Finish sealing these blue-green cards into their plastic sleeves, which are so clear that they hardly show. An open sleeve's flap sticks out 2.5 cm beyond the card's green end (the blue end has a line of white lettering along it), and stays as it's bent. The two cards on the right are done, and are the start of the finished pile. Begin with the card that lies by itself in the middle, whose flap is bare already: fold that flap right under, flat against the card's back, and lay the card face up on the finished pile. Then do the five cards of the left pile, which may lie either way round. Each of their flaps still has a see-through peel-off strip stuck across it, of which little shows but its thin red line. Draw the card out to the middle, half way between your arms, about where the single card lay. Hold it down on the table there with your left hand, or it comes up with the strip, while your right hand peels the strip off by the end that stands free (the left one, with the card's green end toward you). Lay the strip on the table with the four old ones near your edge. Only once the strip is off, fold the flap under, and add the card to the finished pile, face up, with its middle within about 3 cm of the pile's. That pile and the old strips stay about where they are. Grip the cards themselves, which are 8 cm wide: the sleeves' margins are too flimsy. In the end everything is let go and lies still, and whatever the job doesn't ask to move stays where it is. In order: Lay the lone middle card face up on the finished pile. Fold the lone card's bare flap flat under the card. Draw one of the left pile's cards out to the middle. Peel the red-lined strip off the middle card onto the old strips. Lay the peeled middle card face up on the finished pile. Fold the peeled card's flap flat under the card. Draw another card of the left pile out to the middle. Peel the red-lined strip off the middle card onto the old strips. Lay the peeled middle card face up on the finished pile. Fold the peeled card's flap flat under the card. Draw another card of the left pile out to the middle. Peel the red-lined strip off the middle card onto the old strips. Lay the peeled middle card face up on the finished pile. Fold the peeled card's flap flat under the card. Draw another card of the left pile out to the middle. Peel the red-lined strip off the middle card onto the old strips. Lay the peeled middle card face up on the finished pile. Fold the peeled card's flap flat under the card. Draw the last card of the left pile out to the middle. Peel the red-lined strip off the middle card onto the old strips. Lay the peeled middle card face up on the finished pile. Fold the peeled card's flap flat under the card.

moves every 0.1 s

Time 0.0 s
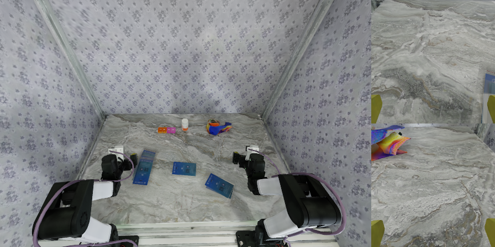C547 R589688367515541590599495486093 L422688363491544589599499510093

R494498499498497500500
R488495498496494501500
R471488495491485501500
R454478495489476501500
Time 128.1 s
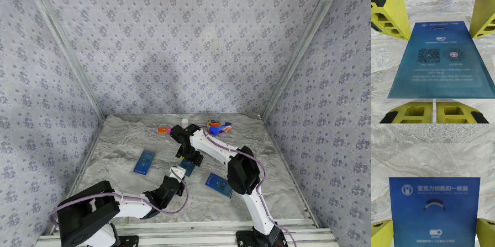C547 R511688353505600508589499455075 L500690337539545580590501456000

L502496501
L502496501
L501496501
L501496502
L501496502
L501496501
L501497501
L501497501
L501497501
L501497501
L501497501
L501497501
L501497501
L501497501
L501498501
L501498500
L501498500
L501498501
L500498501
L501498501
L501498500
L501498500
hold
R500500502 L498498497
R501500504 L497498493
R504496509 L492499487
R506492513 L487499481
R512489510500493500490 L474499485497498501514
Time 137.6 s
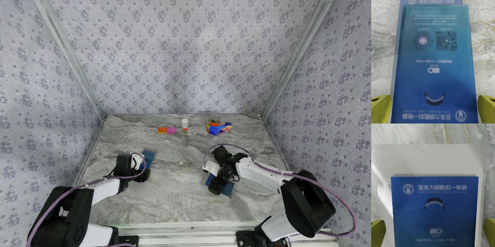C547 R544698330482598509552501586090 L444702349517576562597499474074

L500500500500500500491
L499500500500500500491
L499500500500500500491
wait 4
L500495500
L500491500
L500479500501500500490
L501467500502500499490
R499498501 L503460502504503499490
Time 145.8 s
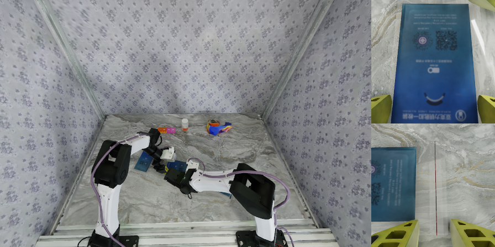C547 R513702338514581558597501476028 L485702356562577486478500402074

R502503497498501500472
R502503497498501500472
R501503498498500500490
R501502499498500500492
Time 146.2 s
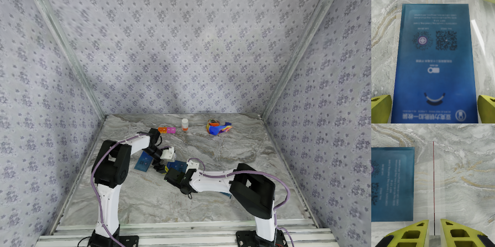C547 R513702338514580558597500476009 L485702356562577486478500402074

R501502499498501500492
R501502499498501500492
R501502499
R501502499
R501502499
R501502499
R501502499
R501502499
R501502499
R501502499
R501502499
R501502499
R501502499
R501502499
R501502499
R501500499
R501497500
R502489505500501500492
R503481509501501500492
R504470516503500499492
R505459523505500499492
R507447531508500498491
R509436540513501498491
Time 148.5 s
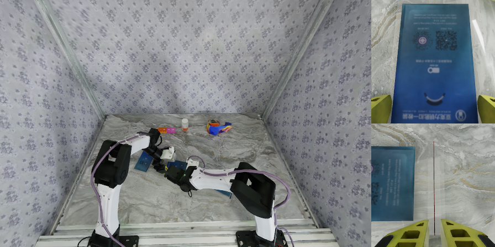C547 R514701338514583554597498478010 L485702356562577486479499402074

R509428542515500499491
R509425542516500500491 L498501500
R502430518510494501491 L498502501
R496436496505490501491 L498501501
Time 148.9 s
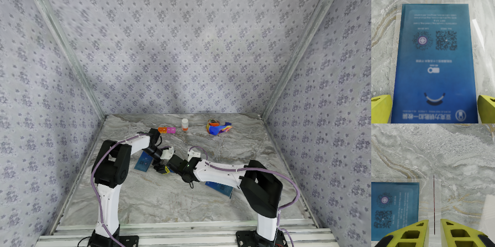C547 R516690345514581557598497480010 L485702355562577485479499402074

R488446470496483503491 L498501501
R479455450488478505491 L499501501
R474463442484476506491 L499501501
R476470445484478505491 L499501501
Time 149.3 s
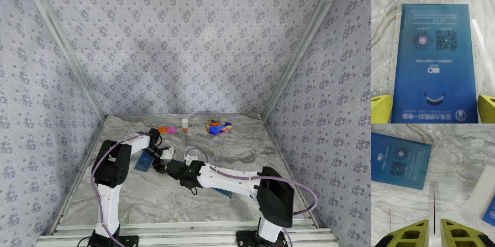C547 R511686330504589545600496499010 L485702355562577485478499402074

R482478462488484504491 L499500501
R486483476493488505491 L499498501
R490492486499493506491 L499496501
R493502490502496506491 L499495501
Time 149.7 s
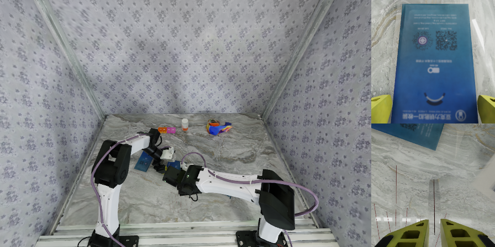C547 R509688320501594534599495510010 L485702355562577485478499402074

R494511487504497506491 L499495501
R489512487506498509491 L499495501
R483508491508500511491 L499495501500499501514
R480505495508501513491 L500495501500499501505
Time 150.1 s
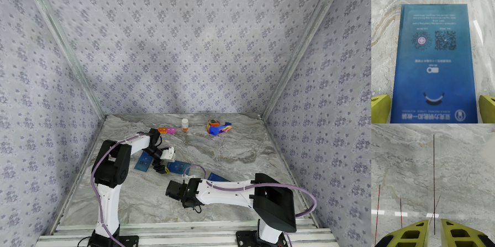C547 R514699311505595530598490515010 L485702355562577485478499402076

R478497503508502513491 L500495501500499500516
R479493508508502512491 L500495504502499500510
R481490509507502511491 L500496505503499500508
R481489509507501510491 L501496508504499501500
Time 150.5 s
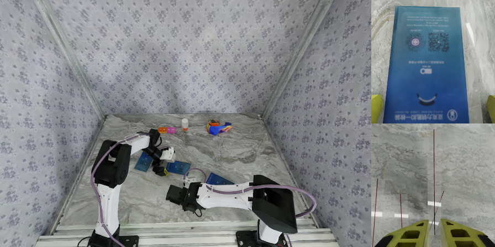C547 R514702309504595532599491514010 L485702353562576482478495403091

R481489509506501510491 L501496508504499501500
R481489509506501510491 L501496508504499501500
R481489509506501510491 L501496508504499500500
R481489509506501510491 L501496508504499500500
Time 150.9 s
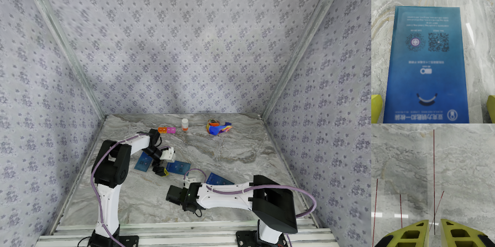C547 R514702309504594533599492513010 L485702353562576482478495403091

R481489510506500510491 L501496508504499501500
R481489509505500510491 L501496508504499501500
R481488509505500510491 L501496508504499501500
R481488510506500510491 L501496508504499501500
R481489509506500510491 L501496508504499500500
R481489509506500510491 L501496508504499501500
R481488510505500510491 L501496508504499501500
R500500500500500500491 L500500500500500500500
hold
hold
R498499501
R499500501
R500500500
R500500500500500500491
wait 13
R500497500
R500494500
R498488501
R497483502501500502491
R492482504503500504491
R487482506504500506491
R483482507505500508491
R480483508505500510491
R480486508506500510491
R480488508506500510491
R481488508505500509491
R481489508505500509491
R481489508505500509491
R481489508505500509491
R481488508505500509491
R481489508505500509491
R481489508505500509491
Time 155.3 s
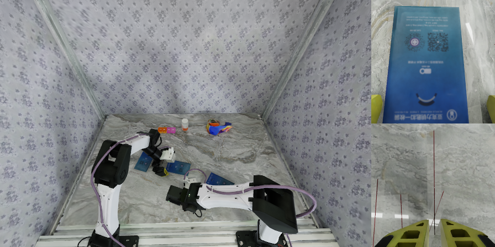C547 R513702310503594533599492513010 L485702353562576482478495403092

R482489508505500509491
R484490507504500508491
R492491505503500504491
R498492503
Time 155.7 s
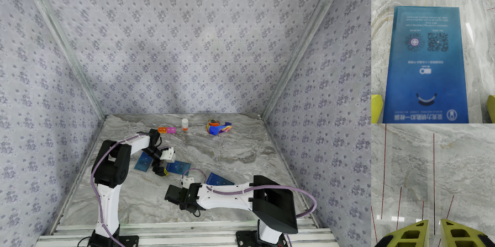C547 R509701311496593536599499513010 L485702353562576482478495403092

R500492502
R500492502
R500493502
R500493502
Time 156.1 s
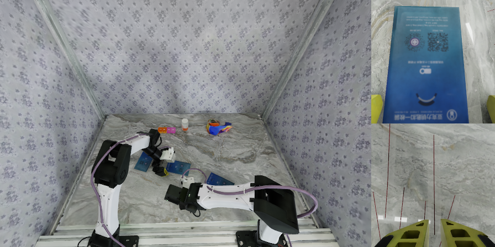C547 R508700311495593536599500513010 L485702353562576482478495403092

R500495502
R502497501
R503500500
R504501500
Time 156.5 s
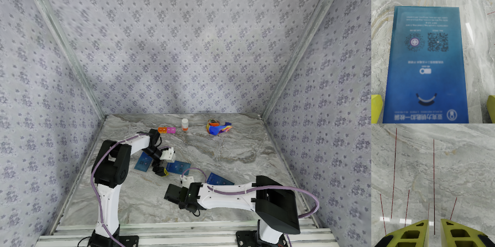C547 R508699312494593537599501513010 L485702353562576482478495403092

R504501500
R504501499
R503501499
R502501499
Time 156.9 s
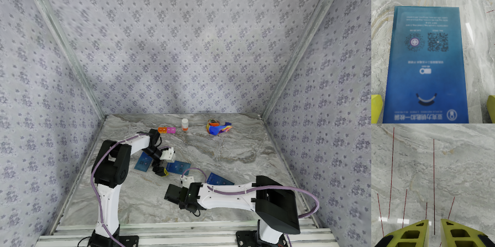C547 R508699312495593537599500513010 L485702353562576482478495403092

hold
hold
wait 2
R500500500500500500515 L501495502
R500500500500500500515 L502490504
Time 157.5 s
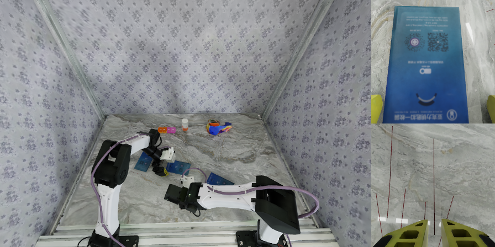C547 R509699311495593537599500513017 L485702353562576482478495403092

R500498500500500500513 L503475505
R500496500 L504460507
R500486500 L500443510503493497500
R499476500 L499427514506486493500
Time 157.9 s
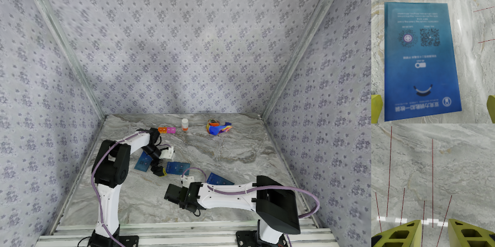C547 R509699311496593537599499513024 L483700351557579477479486403092

R497468506500496501500 L490422515510472489500
R496466511499492500500 L481419518514460487500
R493476526497479498507 L472433520517447485500
R490487538496467497507 L470447530521440485500
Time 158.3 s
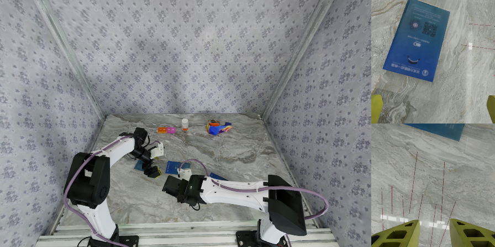C547 R505687316490592538598501522028 L472688344561579498521482404092

R483497554494452495524 L470456536525437486500
R473504561492439495521 L468455545529435487500
R463511564492431494538 L471450551532441489500
R463519561491426493527 L473445553534447490500
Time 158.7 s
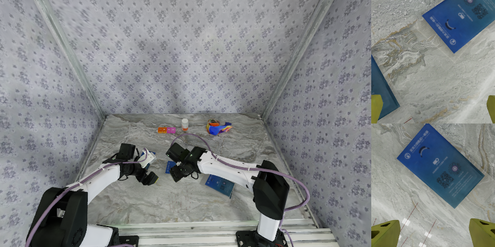C547 R499683340480594528577497563070 L460691342547581536573489432092

R469526545492432494528 L482442552533461491500
R475531533491440495514 L489442546531472492500
R486535513491456496509 L499441542528485492500
R491535503492468498500 L504443537527493493500
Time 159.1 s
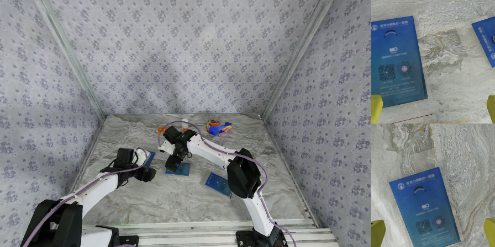C547 R491688354477596515537494593092 L454691346531579553590494456092

R497531494492480499500 L508444533526498493500
R497524495493488501500 L510445531525500493500
R496520497494493502500 L511445529524502493500
R496518498494495502500 L511445529524502493500
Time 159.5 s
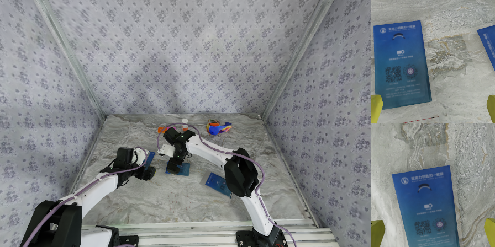C547 R491690353477597511527495596092 L453689347530577557591495459092

R497518499494497502500 L511448528523503494500
R497518499494497502500 L511456525520503495500
R497518499493498502500 L509466521516503496500
R497516499494498502500 L507474518513502497500
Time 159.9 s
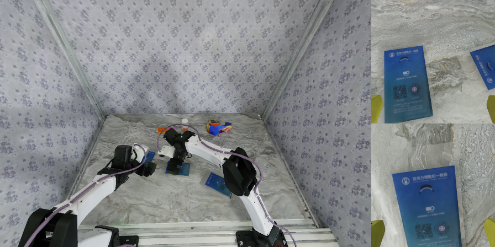C547 R491693353477597509525497597092 L455682351532569564591497458092

R497509500496499502500 L504480514510501497500
R497501500 L503486510507501498500
R496497500 L501492505504500499500
R497497501 L500496502
